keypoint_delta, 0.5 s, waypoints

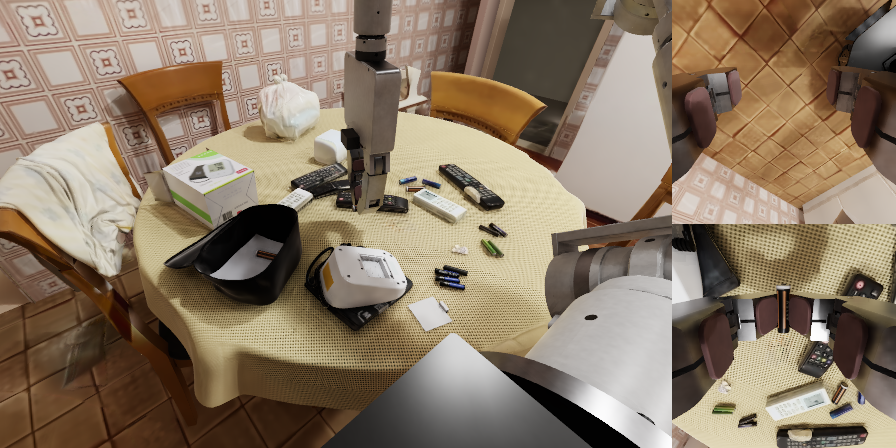R 57 391 543, 1 100 0, -23 0 97, 17. L -613 519 26, 7 100 -4, 99 -7 -8, 102. Base. Head -38 39. Camera 451, 0 63 78, 100 0 0

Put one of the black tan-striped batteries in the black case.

R359439439485501509515500501 L500500500500500500500500500 B500500500 E501500
